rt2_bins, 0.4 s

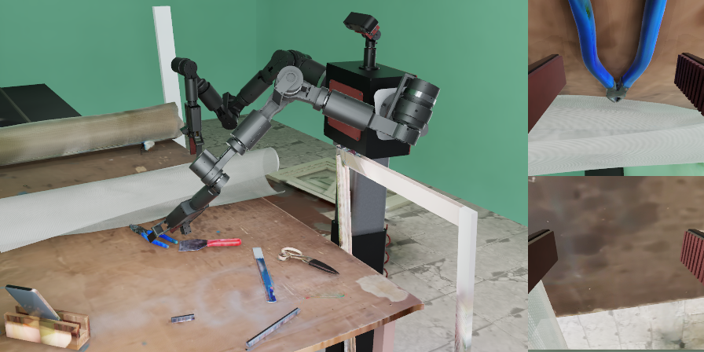R 428 -439 108, -4 -1 -100, 2 -100 1, 86. L 666 34 27, 39 -64 -67, 86 51 1, 80. Camera 940 1736 842, -32 -88 -34, -94 34 0

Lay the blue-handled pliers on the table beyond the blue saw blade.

0 128 128 128 128 128 128 0 128 127 125 128 128 128 17
